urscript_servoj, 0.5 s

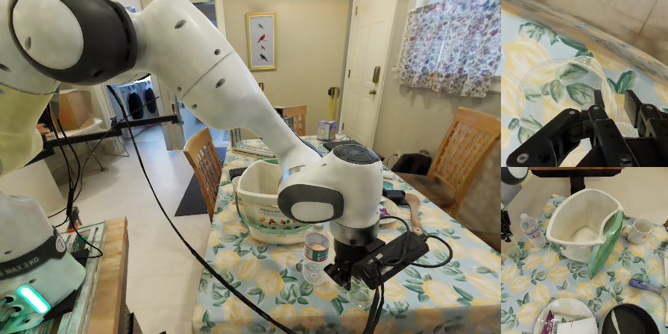R joints -20 47 -3 -97 13 152 -123, 649 -267 90, 16 1 -99, -99 -3 -16, 24. Camera 313 -523 577, 33 84 -43, 92 -40 -6
servoj([-0.3462, 0.8238, -0.0577, -1.6894, 0.2335, 2.6500, -2.1516])
rq_move(183)

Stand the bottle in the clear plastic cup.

servoj([-0.2558, 0.6570, -0.1528, -1.7154, 0.2037, 2.4561, -1.9846])
rq_move(109)
